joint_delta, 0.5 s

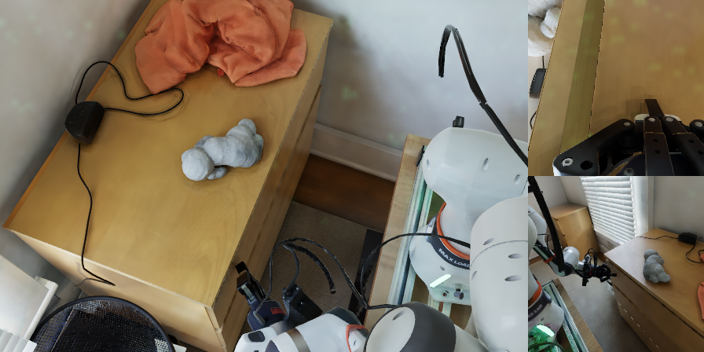R joints 89 65 -29 -128 -59 133 66, 385 124 -94, 67 -69 -27, -41 -4 -91, 0. Camera 226 430 1001, 15 -44 -89, -94 -33 0

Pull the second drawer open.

R480490466414413651606501
